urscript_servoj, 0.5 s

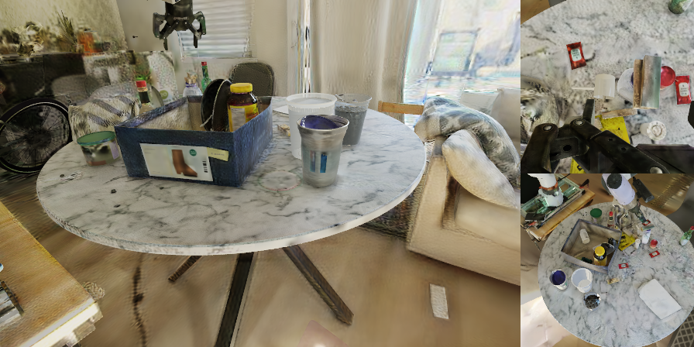R joints 17 21 -15 -103 45 131 90, 696 132 245, 23 48 -85, 90 -43 0, 88. Camera 92 -646 280, 69 56 -46, 61 -79 -5
servoj([0.3053, 0.3680, -0.2701, -1.7898, 0.7910, 2.2866, 1.5745])
rq_move(0)

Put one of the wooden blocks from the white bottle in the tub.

servoj([0.2877, 0.4789, -0.2455, -1.7040, 0.8787, 2.3508, 1.5928])
